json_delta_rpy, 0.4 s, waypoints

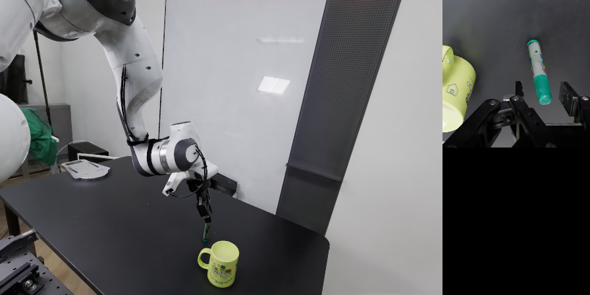R 576 -57 110, 17 -30 -94, 88 48 0, 45. Camera -14 -370 573, 85 43 -29, 48 -87 13

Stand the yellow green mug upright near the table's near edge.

{"arm": {"position": {"x": -5.3, "y": 1.6, "z": 44.2}, "rotation": {"roll": -1.7, "pitch": -0.2, "yaw": -0.5}}}
